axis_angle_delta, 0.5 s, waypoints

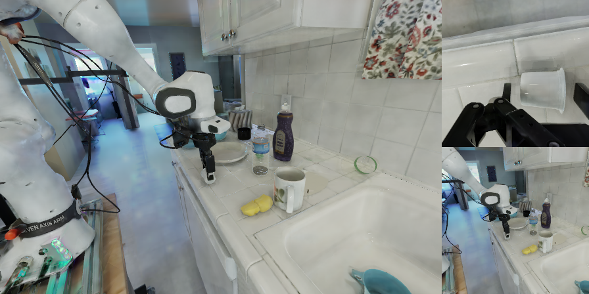R 457 -75 35, 0 0 -100, 26 97 0, 72. Camera 217 -602 376, 46 80 -38, 85 -52 -7

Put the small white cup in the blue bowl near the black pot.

position: 0.2 0.0 -0.9; rotation: 0.04 0.19 0.98 1.5; gripper: 7.2
